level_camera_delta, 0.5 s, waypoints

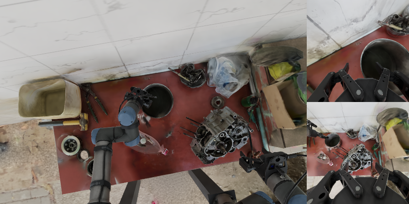R 409 924 -122, -9 88 46, 99 1 17, 88. L -70 1240 148, 16 89 43, 94 0 -34, 87. Camera 1343, 0 100 9, 100 0 0

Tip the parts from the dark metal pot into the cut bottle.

L486484496500498500501
